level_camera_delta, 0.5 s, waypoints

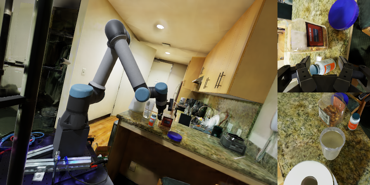R 247 226 864, 35 73 59, -15 66 -74, 62. Camera 368, 4 12 99, 96 -28 0

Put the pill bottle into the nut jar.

R464473521479491505499
